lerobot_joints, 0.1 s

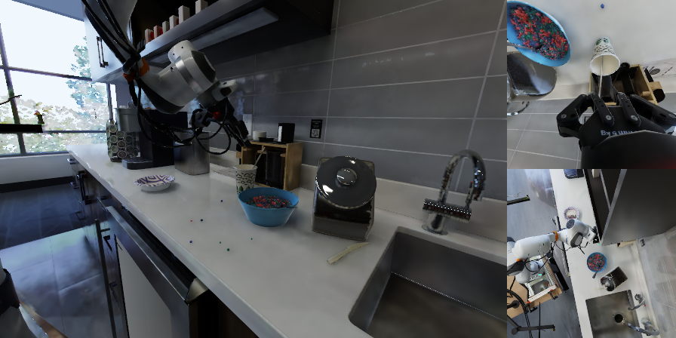R joints -20 -4 15 -131 -45 157 62, 626 -73 355, 52 -34 -78, 51 86 -4, 35. Camera -8 -443 433, 86 45 -23, 47 -88 3
{"j1.pos": -19.5, "j2.pos": -3.6, "j3.pos": 14.5, "j4.pos": -131.0, "j5.pos": -45.0, "j6.pos": 156.5, "j7.pos": 61.8, "grip.pos": 40}

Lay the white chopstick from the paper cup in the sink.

{"j1.pos": -20.2, "j2.pos": -0.3, "j3.pos": 14.7, "j4.pos": -128.1, "j5.pos": -52.3, "j6.pos": 157.4, "j7.pos": 69.9, "grip.pos": 40}
